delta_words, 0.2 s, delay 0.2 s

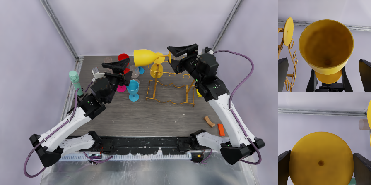R 136 519 493, -41 10 91, 16 99 -4, 75. L -69 545 446, 30 1 95, -8 -100 4, 86. Camera 973, -3 87 49, 100 3 0

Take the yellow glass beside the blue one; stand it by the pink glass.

R right 3 up 9 near 8 tipaway 1 cw 1 tipleft 2 close 14 L up 7 near 1 tipaway 1 cw 1 tipright 1 open 1
